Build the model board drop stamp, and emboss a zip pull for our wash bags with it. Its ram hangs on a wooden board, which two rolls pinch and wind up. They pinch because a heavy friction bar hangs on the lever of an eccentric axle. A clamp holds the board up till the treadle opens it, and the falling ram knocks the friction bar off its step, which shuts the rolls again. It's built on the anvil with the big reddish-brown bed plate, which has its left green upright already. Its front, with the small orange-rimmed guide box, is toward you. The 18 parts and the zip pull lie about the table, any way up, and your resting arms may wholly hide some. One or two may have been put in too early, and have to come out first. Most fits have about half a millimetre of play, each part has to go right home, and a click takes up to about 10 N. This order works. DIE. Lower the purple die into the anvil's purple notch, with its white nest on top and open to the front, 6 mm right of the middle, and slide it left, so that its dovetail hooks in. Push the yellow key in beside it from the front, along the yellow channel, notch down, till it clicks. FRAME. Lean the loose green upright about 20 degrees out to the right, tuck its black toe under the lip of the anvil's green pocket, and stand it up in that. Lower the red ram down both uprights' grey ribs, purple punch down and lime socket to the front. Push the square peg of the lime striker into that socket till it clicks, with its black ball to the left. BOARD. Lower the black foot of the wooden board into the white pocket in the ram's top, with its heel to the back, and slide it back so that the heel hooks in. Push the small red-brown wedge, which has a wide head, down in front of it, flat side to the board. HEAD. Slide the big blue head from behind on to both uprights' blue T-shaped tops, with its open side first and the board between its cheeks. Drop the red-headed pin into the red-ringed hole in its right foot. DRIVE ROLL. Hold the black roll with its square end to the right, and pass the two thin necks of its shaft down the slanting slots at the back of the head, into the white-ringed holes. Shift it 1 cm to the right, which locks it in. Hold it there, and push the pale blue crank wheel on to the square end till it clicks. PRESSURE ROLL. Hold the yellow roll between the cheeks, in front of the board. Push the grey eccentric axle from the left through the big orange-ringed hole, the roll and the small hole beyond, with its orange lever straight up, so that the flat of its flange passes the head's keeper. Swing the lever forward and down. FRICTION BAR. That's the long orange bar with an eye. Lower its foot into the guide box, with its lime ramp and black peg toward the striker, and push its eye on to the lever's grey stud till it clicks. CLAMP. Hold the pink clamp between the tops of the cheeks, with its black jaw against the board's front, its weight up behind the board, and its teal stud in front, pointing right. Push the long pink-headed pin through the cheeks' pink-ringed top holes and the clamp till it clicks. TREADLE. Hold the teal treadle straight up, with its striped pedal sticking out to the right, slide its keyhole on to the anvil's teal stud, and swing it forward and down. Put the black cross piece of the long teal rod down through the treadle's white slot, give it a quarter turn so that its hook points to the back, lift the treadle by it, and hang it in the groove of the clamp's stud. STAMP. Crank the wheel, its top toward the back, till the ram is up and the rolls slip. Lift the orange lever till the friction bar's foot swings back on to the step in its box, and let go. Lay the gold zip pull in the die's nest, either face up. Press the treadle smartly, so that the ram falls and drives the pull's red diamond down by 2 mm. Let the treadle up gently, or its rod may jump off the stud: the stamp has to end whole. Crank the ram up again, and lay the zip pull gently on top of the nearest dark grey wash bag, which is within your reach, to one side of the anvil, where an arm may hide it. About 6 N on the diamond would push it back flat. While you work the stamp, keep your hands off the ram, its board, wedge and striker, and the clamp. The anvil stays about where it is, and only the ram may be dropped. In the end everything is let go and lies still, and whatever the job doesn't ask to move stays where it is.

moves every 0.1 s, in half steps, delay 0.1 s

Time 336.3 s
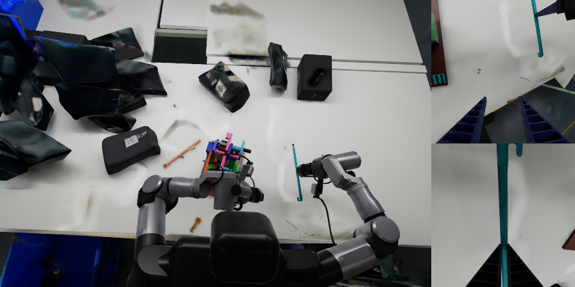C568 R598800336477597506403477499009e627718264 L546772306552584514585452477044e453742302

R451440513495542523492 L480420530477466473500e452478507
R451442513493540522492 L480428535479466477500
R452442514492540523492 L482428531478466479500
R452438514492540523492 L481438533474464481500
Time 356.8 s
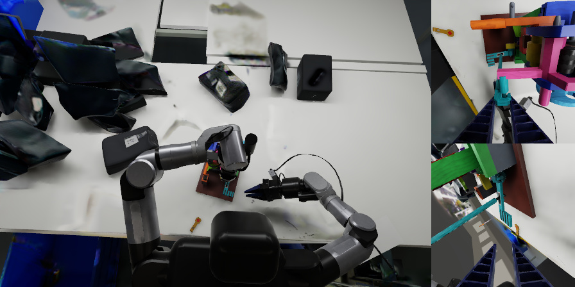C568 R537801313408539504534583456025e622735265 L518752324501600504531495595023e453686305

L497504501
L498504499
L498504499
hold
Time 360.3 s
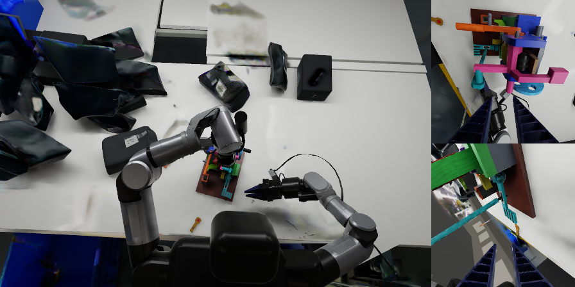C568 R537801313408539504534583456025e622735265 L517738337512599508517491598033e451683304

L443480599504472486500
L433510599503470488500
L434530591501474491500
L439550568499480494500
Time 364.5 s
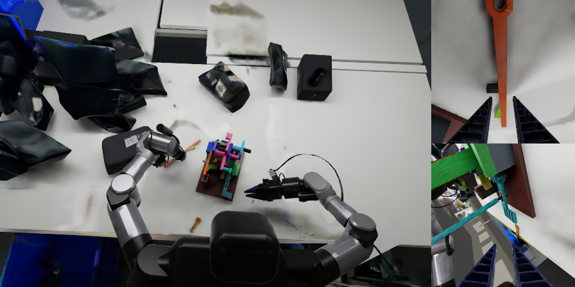C568 R537801313408539504534583456025e622735265 L464823370521596515437501578033e426731300

L498504499500500500467
L498502499500500500481
L501502498500500500490
L498502499500500500490
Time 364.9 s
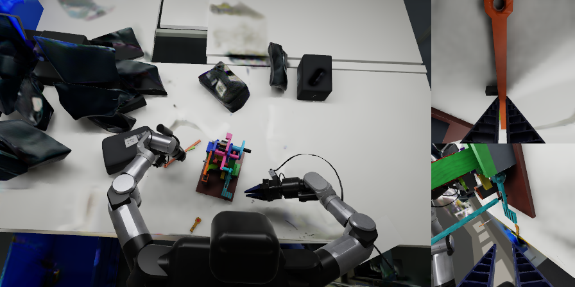C568 R537801313408539504534583456025e622735265 L464824370521596516437501578011e427732300

L498502499500500500490
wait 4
L500488500
L500474500
R499482504502498501500 L513442499498500499490
R498464511503498502500 L526414500496500495490
R496442517504496505500 L542390498495500492490
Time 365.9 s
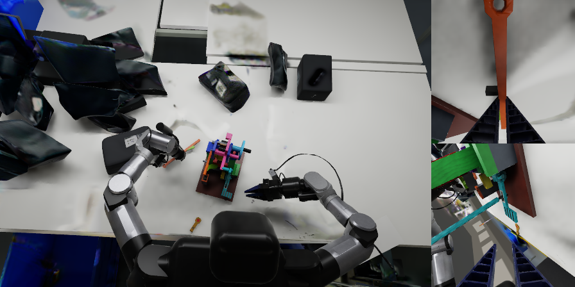C568 R537799313408539503534583456025e622734266 L465817368522597514437503577011e424728300

R494432520506494506500 L547378497497498491490
R495428523507494507500 L550372492498498489490
R496426521507496507500 L548374488497498491490
R497428519507496504500 L546376485498500492490e493464500
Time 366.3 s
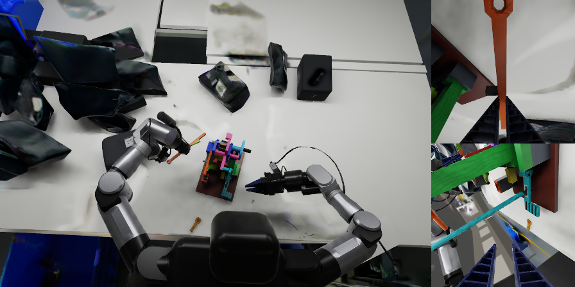C568 R536786317406535502531586460025e623729267 L473794367527596510435511575011e422718300

R495428518507494504500 L546374485501500491490e492466497
R495426518508494505500 L543374482502500489490
R496428517508496505500 L540376478503500488490
R497426515507496504500 L539376473505500489490
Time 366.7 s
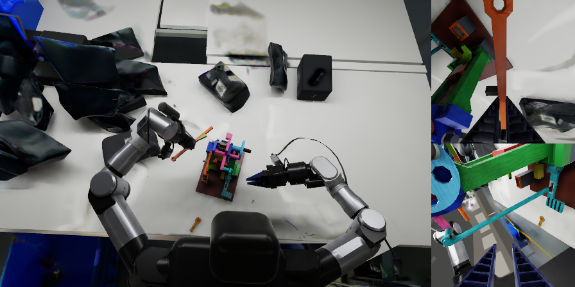C568 R536772320405532500530589465025e624724269 L482770362533594510435516574011e420710300

R496426514507496504500 L537378469505502489490
R496426514508496505500 L540382461505504489490
R497430512507496504500 L537388455504504491490
R497428512507498504500 L546408432501510491490
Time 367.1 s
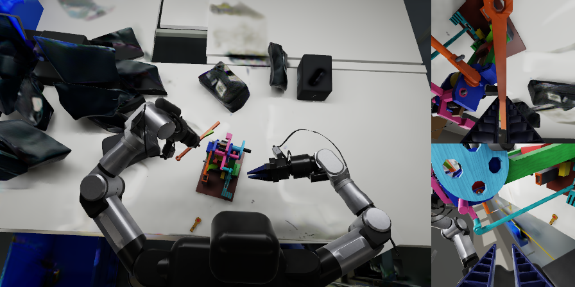C568 R535757323404528499527591470025e624719270 L489747355541591511436520575011e418702298

R497426512508498505500 L556424417498514492490e501484498
R496424509508498505500 L561456399495520497490e508496505
R496420509508498505500 L565476392491522499490
R497428508508498503500 L557498401490520501490
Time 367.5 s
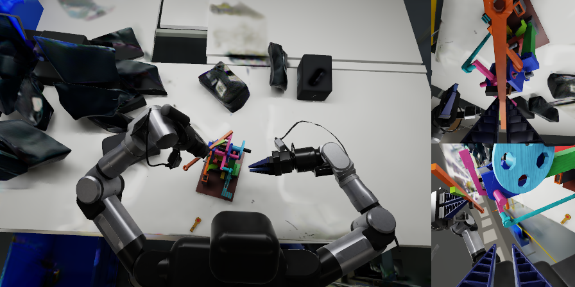C568 R534743326403525499524594474025e624715271 L500735338545589504445525579011e418698298

R496438507508498503500 L550504416493518500490
R498454503505498503500 L535506439496514499490
R499468502 L526502457496510499490
R501484503 L513498480
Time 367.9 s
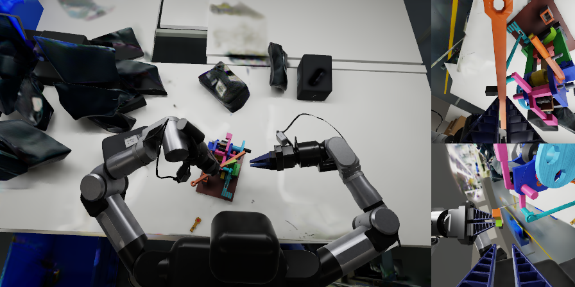C568 R534732326403523499523595478025e624711271 L508736322545589494453529583011e420699299

R501492503 L507496493
L503496499
L501496498
L501496498
L503496499
L503496499
hold
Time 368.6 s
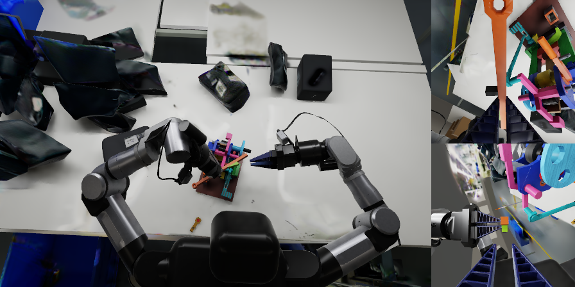C568 R534731327403523499523595479025e624711272 L509736321545589492454530584011e421699300

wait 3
R474506500
R451512499
R451514494
R463514495
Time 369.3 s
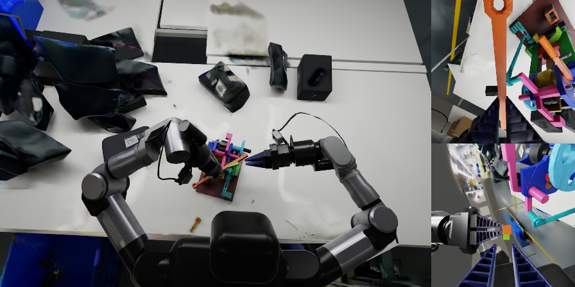C568 R528731327403522499522595479025e623711273 L509736321545589492455530584011e421699300

R466512497
R467510495
R474508495
R481508497
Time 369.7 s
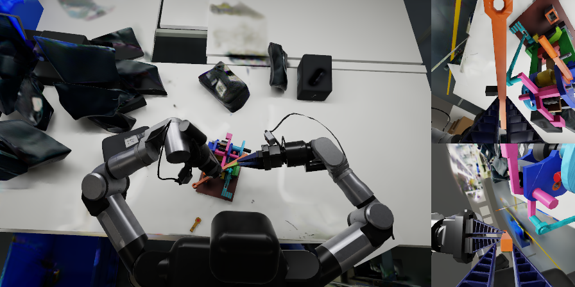C568 R522733327403522499522595479025e622713275 L509736321545589492455530584011e421699300

R483508496
R485506497
R485506497
R485506497
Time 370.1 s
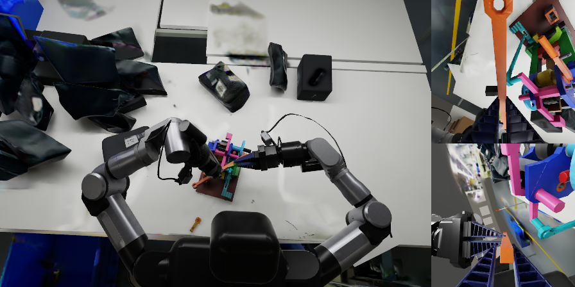C568 R519734327403522499522595479025e621713276 L509736321545589492455530584011e421699300

R486506496
R491506496500500500475
R495504497500500500475
R497502498500500500488
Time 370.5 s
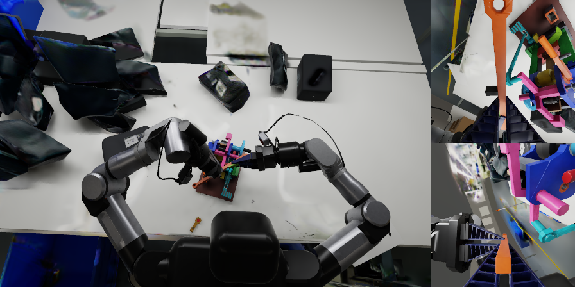C568 R517734327403523499523595479012e620714277 L509735321545589492454530584011e421699300

R497500498502500501490
R498502499500500500490
R498500499500500500490
hold
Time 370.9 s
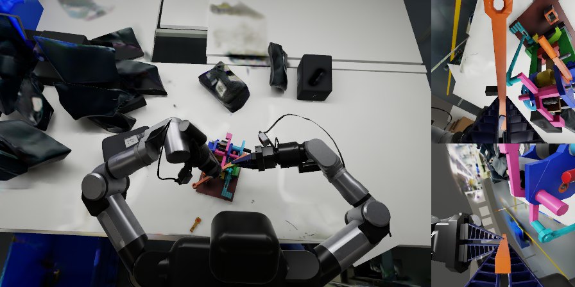C568 R517735327403523500522595479011e621714277 L509736321545589492454530584011e421699300

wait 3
L500500500500500500516
L500500500500500500516
L500502500500500500513
hold
hold
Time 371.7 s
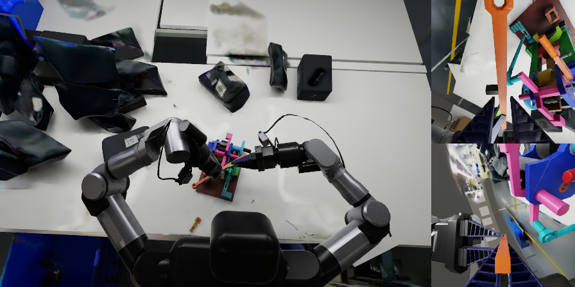C568 R517735327403523500522595479011e621714277 L509735321545589492455530584025e421698300

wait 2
L489480502
L479460503
L476446508
L476448508
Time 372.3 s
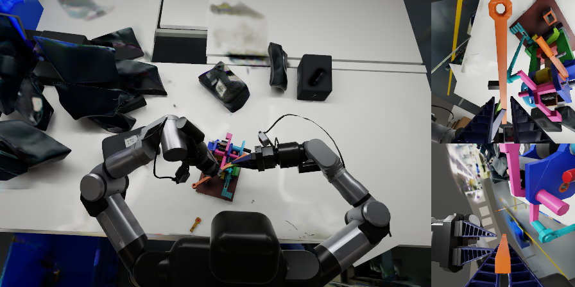C568 R517735327403523500522595479011e621714276 L507731321544589492455530584025e421697299

R509492501516498501490 L490464515509504497500
R518482502532496499490 L504480524516508494500
R528472504543494497490 L511488531522510493500
R533466505551494495490 L513486535523512491500e492494495
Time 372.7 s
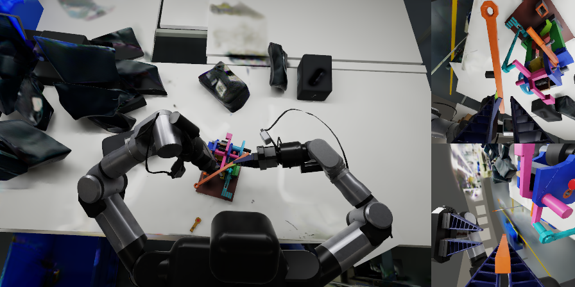C568 R519732327403523501523597494011e622712275 L505725324547588497459525588025e420694298

R534464506554494494490 L513486535525514490500e492496495
R533464505551494495490 L512488536524512492500
R533462505551494495490 L514490533524512492500
R533462505552494493490 L517490533524512492500
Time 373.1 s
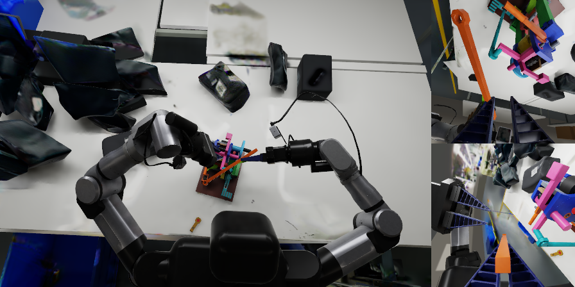C568 R526725329404526506526591531011e625708271 L508722331552585508469510595025e419695298

R533462505553494492490 L519492529524512492500
R531462504553494492490 L520494528524514492500
R532462502553494489490 L520494525523514494500
R532462502551492488490 L520492525523512494500
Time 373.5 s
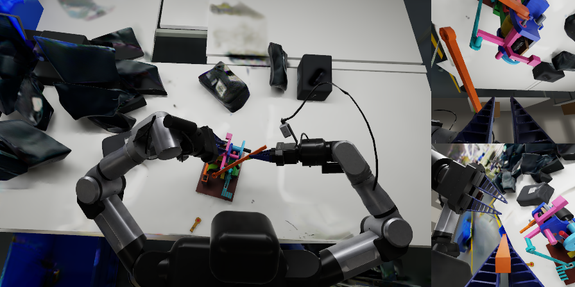C568 R532717330405528512529571565011e627704266 L512721337558580517479494598025e419697298

R534462503551492488490 L524492522524512492500
R534464506550494485490 L523494520524512492500
R534470506550494482490 L526494515523512494500
R531474501550494482490 L527494513522512495500
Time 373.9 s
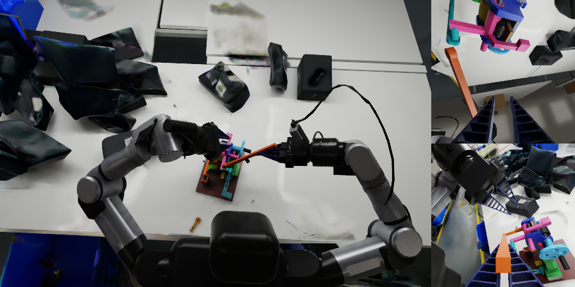C568 R539710330407532518530539587011e629699260 L517719342564573525487478597025e418699298

R531482504549494480490 L528494509522514493500
R533486505546492477490 L528494509522512493500
R525494509546492477490 L526496507520512494500
R518500512547492476490 L528496504522512495500
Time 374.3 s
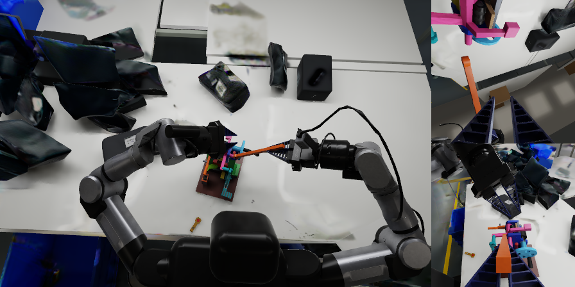C568 R545706331411539525528502596011e630694255 L522718344569566530494463593025e418702299

R516506513547490476490 L530496505522512493500
R515502514546490477490 L532496502522512493500
R516502515544490476490 L537498502522512493500
R516502515545490475490 L544500502522512493500
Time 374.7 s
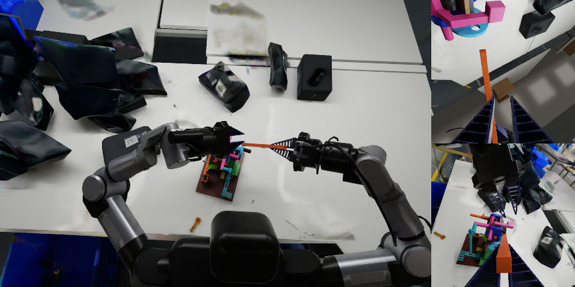C568 R548707334416544533518465592011e630691250 L529717345575557534500449586025e419706300

R515500514540492478490 L544504502517510492500
R512500510534492481490 L539506502516508494500
R507500507523494486490 L528506501512506496500
R506500506517496489490 L519506500507504497500e513524506
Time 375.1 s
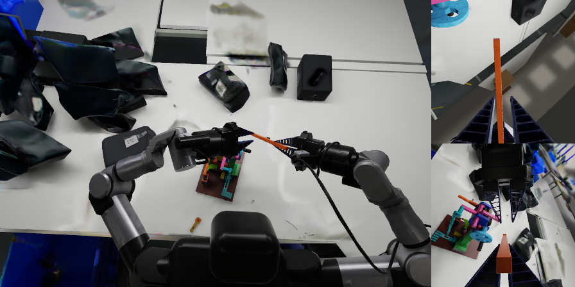C568 R551707337421546540505440580011e630687246 L537717346580548536503438578025e422710301

R502500504509498494490 L509504501e509518504
hold
hold
hold
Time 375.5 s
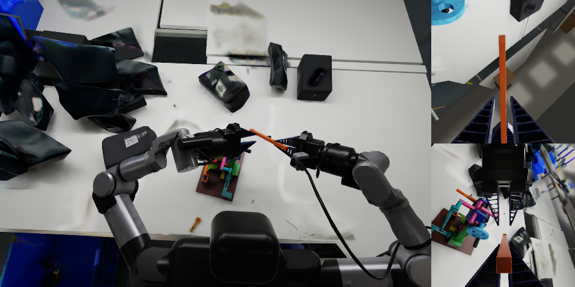C568 R552707337422547541502436577011e630686245 L539718346581547535503436577025e424713302

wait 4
L514508507
L526514512
L528516511
L521512511
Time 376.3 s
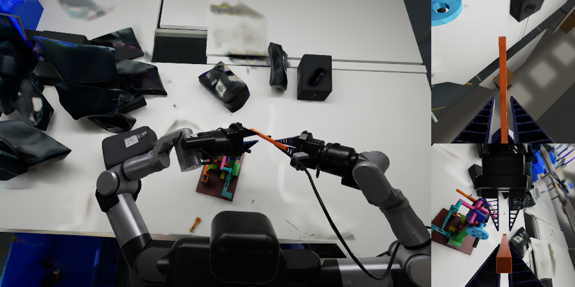C568 R551707337422547541502436577011e630686245 L542720347581547536503436577025e426714303

L516510508
L514508507
L513506506
L513506506
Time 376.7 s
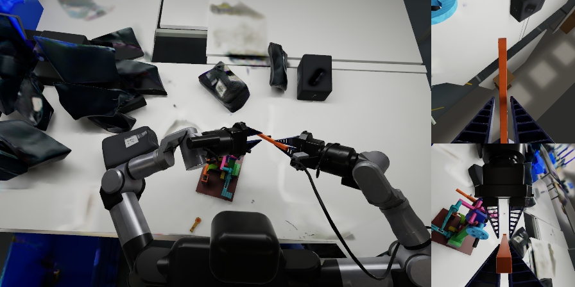C568 R551707337422547541502436577011e630686245 L545722349581547536503436577025e429715304

L513506506
L513504506
L508502503500498500475
L504500501501498498475
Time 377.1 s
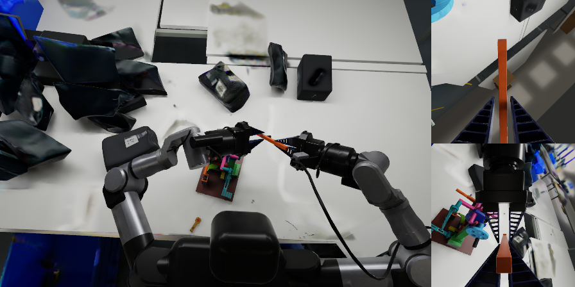C568 R551707337422547541502436577011e630686245 L547723350581547536503436577019e431715305

L504500498501500498487
L501500498500502500490
L501498498500502500490
L501498498500500500490
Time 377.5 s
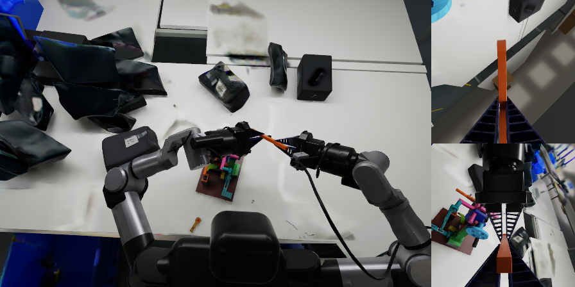C568 R552707337422547541502436576011e630686245 L547723350580547537502436577011e431715305

hold
hold
hold
hold
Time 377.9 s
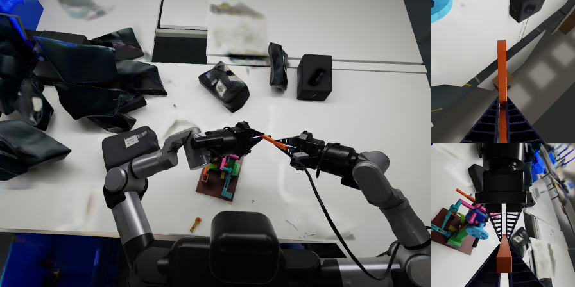C568 R552707337422547541502436576011e630686245 L547723350580547537502436577011e431715305

R500500500500500500516
R500500500500500500516
R500500500500500500512
hold
hold
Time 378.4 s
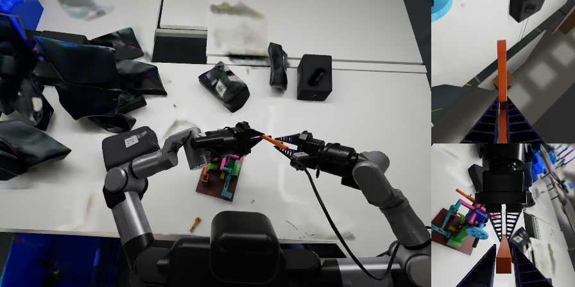C568 R551707337422547541502436576025e629685244 L547723350580547537502436577011e431715305

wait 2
R522488488
R543474478
R559476479
R559478476
R556474477
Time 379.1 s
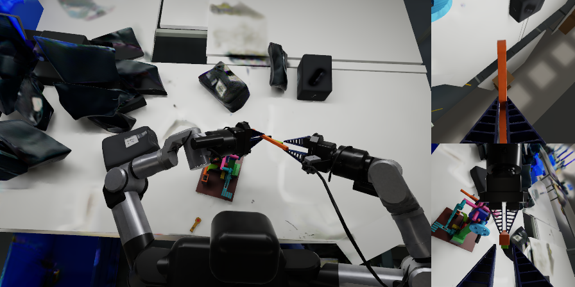C568 R559702332421546541501435576025e625675236 L547723350580547537502436577011e431715305

R556472477
R535484487 L471504515514498504490
R514494497 L440508530531494508490
R503502499 L409512544541490515490
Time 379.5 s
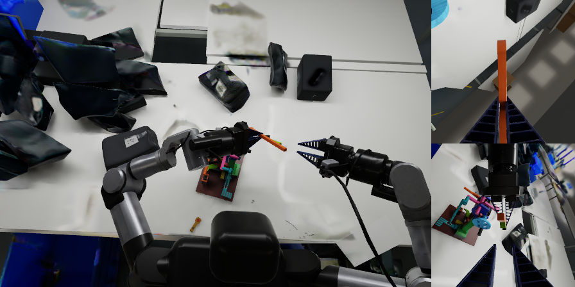C568 R567697329422546541502435576025e623671231 L544723352579545541503430572011e428715304

L401512543545488515490
L398508543548486517490
L399510537546486521490
L402504534545484522490
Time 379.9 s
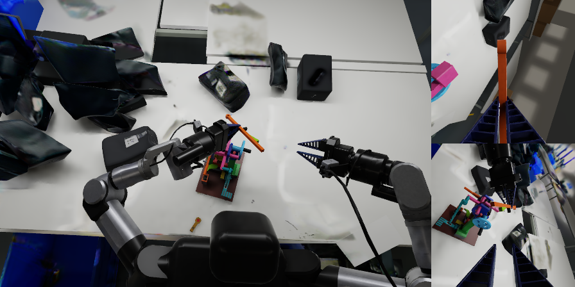C568 R567698329422546541502435576025e623671231 L523725362569537562507411545011e414716295

L402504534543484521490e449520450
L404502530542484523490e453522451
L398500532541480525490
L400496528540480526490
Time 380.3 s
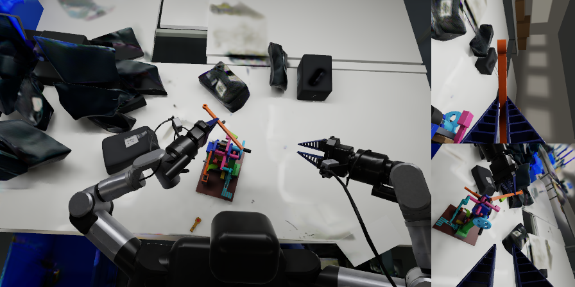C568 R567698329422547541502436576025e623671231 L503724370556524580520403515011e403719285

L401496524539480528490
L402494522538480530490
L401492519537480531490
L413516513532482535490
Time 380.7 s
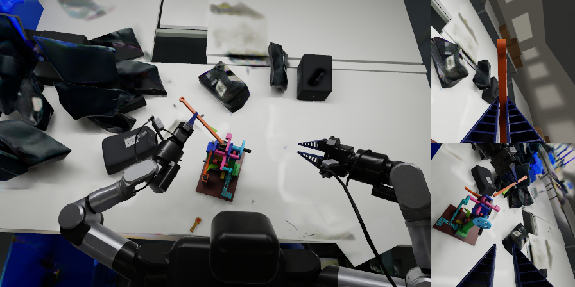C568 R567698329422547541502435576025e623671231 L483722375540508591539409491011e397721276

L422540506529482540490
L442558491525484542490
L457560479526486541490
L485580457523490541490
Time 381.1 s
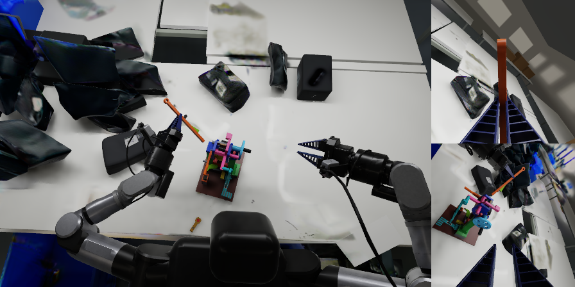C568 R567698329422547541502435576025e623671231 L468728375528496596566428477011e394727268

L502600442519492544490
L525604425517494540490
L532600418516494537490e529588445
L537594414511494534490
